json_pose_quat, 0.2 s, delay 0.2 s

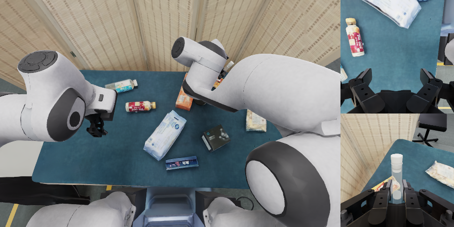R 629 -228 246, 29 -66 -69, -92 -40 0, 18. L 328 244 310, 0 -1 -100, -100 0 0, 85. Camera 135 -14 865, 39 3 -92, 5 -100 -2
{"right": {"position": [0.629, -0.228, 0.246], "rotation": [0.216, 0.770, -0.503, 0.327], "gripper": 0.018}, "left": {"position": [0.328, 0.244, 0.310], "rotation": [0.004, 0.707, -0.708, 0.002], "gripper": 0.085}}

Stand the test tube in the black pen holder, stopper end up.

{"right": {"position": [0.623, -0.212, 0.193], "rotation": [0.215, 0.771, -0.503, 0.327], "gripper": 0.000}}
